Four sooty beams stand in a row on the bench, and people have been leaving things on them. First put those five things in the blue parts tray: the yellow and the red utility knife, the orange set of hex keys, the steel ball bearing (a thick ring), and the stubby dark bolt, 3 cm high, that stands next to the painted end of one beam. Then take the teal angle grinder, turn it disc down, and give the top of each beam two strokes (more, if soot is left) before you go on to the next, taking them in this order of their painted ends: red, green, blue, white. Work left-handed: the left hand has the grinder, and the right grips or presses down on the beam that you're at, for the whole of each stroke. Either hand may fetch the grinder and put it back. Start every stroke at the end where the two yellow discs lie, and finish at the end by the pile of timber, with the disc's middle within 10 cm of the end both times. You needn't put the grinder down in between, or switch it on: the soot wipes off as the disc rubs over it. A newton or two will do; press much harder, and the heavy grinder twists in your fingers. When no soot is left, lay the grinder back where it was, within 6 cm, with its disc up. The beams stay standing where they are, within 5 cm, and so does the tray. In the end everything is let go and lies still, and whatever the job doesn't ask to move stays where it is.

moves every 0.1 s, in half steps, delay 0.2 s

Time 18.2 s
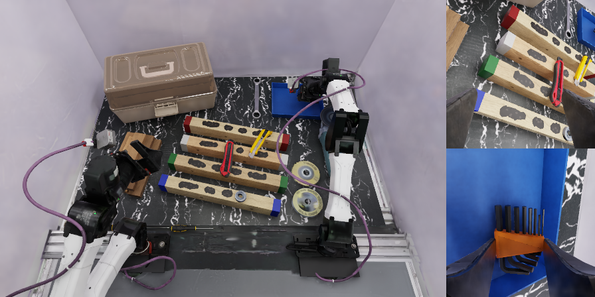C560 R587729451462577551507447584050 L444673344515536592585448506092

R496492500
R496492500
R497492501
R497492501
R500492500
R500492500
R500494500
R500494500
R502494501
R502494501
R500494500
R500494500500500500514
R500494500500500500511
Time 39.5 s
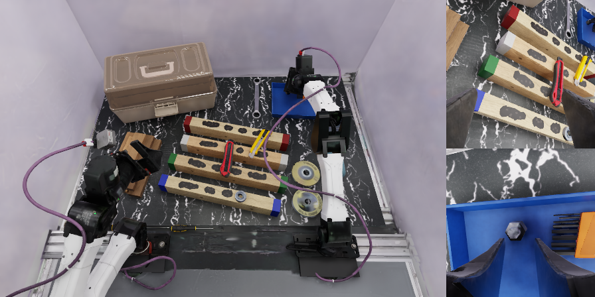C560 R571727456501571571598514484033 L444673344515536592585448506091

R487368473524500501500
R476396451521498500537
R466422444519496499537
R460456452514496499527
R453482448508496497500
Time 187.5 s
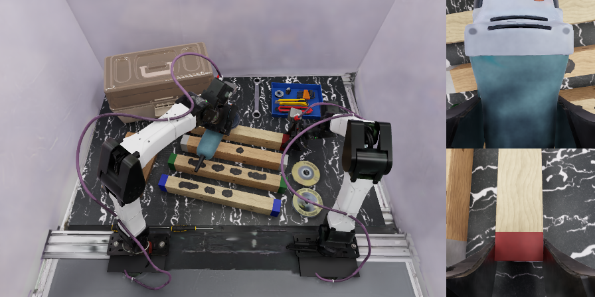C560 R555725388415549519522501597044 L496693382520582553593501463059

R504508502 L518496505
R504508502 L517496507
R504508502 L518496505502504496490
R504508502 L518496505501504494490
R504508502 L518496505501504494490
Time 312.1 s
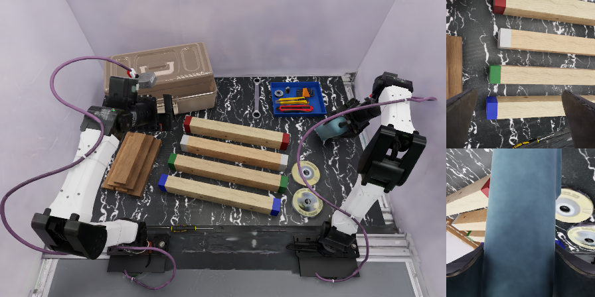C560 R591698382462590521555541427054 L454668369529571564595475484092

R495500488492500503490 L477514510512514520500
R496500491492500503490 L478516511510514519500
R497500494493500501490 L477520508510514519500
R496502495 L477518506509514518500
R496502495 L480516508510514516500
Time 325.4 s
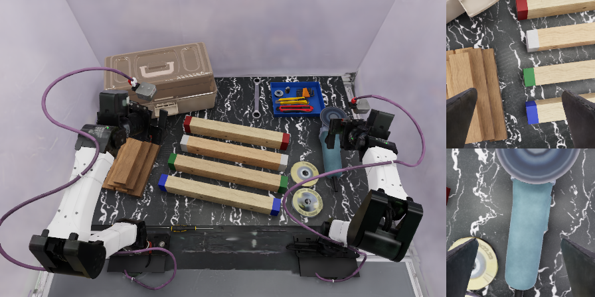C560 R599702375493568573600505505091 L445671368527565571594499465092

R527472514505510487500
R525472513506508489500
R518482509505506491500
R512492504501504494500
R506496501
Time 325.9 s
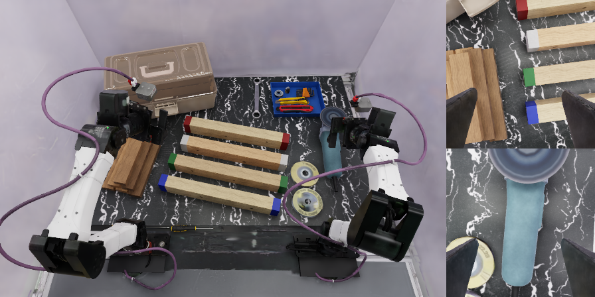C560 R601700376497568573600502502091 L445671368527565571594499465092

R503496504
hold
hold
hold
hold
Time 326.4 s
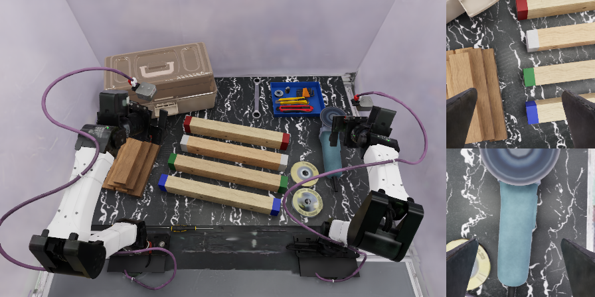C560 R602699376500568573600500500091 L445671368527565571594499465092

hold
hold
hold
hold
hold
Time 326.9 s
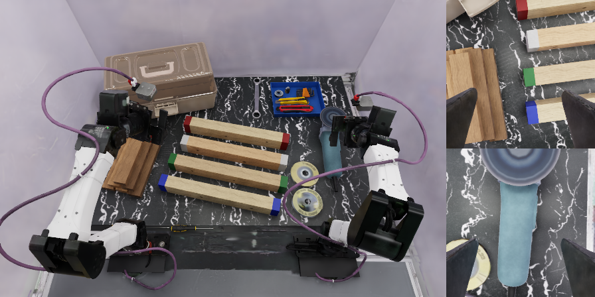C560 R602699376500568573600500500091 L445671368527565571594499465092

hold
hold
hold
hold
hold
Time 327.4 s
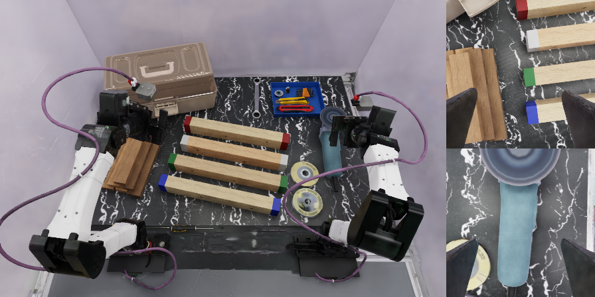C560 R602699376500568573600500500091 L445671368527565571594499465092

done
